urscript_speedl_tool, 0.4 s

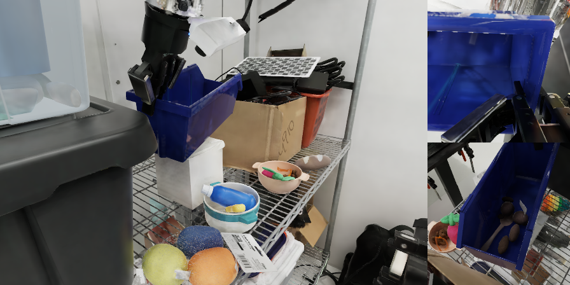R -115 103 456, -32 91 26, -36 14 -92, 17. Camera 380, 0 36 93, 100 1 0

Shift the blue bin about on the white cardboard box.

speedl(in_tool([-0.014, -0.011, 0.004, 0.02, -0.01, -0.01]), a=5)
rq_move(254)
